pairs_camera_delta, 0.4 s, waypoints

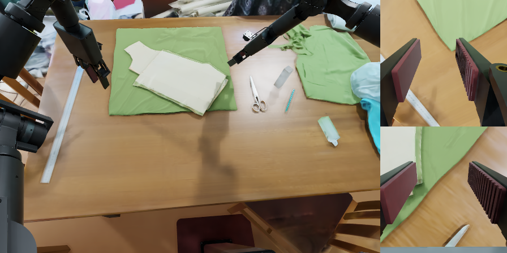R 182 -271 888, -35 10 93, 69 -65 33, 54. L -303 -152 746, -5 43 90, 87 46 -17, 38. Camera 755, 4 -44 -90

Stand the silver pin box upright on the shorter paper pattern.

R: position x=+82 y=-22 z=-11 rotation rx=+4.1 ry=-3.4 rz=+4.9 grip=+2 | L: position x=+0 y=+0 z=+0 grip=+2
